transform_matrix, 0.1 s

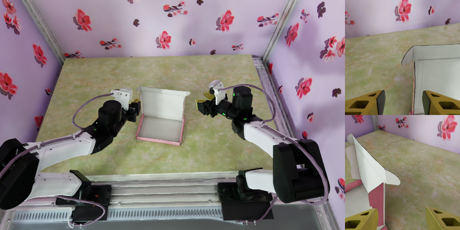R 334 -158 177, 67 68 -29, 71 -71 -5, 45. L 334 127 174, 92 -26 -30, -28 -96 0, 38. Camera -181 -34 848, 54 0 -84, -2 -100 -1
right matrix: 0.239 0.705 0.667 0.334 0.175 -0.708 0.685 -0.158 0.955 -0.047 -0.293 0.177; gripper: 0.045
left matrix: 0.286 -0.278 0.917 0.334 -0.087 -0.960 -0.265 0.127 0.954 -0.004 -0.299 0.174; gripper: 0.038

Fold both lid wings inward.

right matrix: 0.174 0.817 0.550 0.319 0.192 -0.576 0.795 -0.142 0.966 -0.033 -0.257 0.184
left matrix: 0.263 -0.336 0.904 0.331 -0.094 -0.942 -0.322 0.120 0.960 0.000 -0.280 0.186; gripper: 0.040
